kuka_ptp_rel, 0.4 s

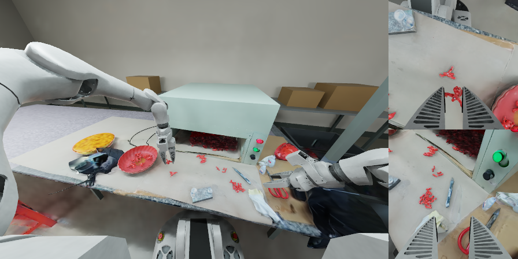R joints -113 -49 48 -138 23 -66 55, 225 -359 98, 46 33 -82, 58 -82 0, 72. L joints -43 29 140 -77 -3 -46 -49, 367 177 87, -5 -3 -100, -13 99 -2, 38. Base. Camera -119 25 594, 87 0 -50, 0 -100 0

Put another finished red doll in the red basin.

R: GRIP(71.5)
L: PTP_REL {A1 -0.33, A2 8.61, A3 4.72, A4 8.64, A5 -23.28, A6 9.97, A7 -10.99}
L: GRIP(32.0)
